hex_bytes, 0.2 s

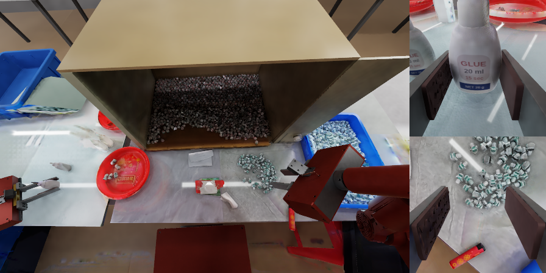R 218 446 84, -19 96 20, 71 0 70, 46. L -579 555 85, 81 31 50, 52 1 -85, 36. Base. Camera 589, -2 89 45, 100 2 0

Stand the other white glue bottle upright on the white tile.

80180A8017F78007FB82574E80C8478028067E156F800800800
